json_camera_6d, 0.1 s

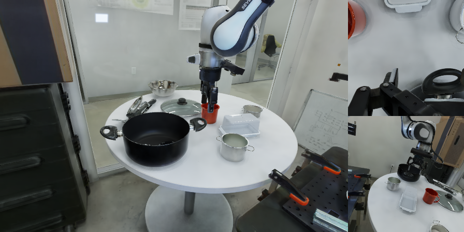R 129 -32 729, 1 89 45, 12 44 -89, 82. Camera 446, 2 -89 -45
{"arm": {"position": [0.129, -0.032, 0.729], "rotation": [0.993, -0.063, 0.099, 0.116, 0.445, -0.888], "gripper": 0.082}}

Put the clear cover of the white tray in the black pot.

{"arm": {"position": [0.169, -0.036, 0.735], "rotation": [0.985, -0.063, 0.163, 0.173, 0.452, -0.875], "gripper": 0.082}}
